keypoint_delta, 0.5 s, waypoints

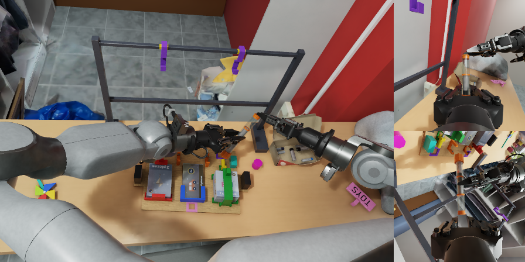R 275 632 495, -73 25 63, -64 -58 -51, 24. L 232 709 470, 91 26 33, 38 -21 -90, 21. Camera 873, 11 83 55, 99 -14 0

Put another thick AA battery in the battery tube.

R520494484502501503497496498 L500500500495503512505497488
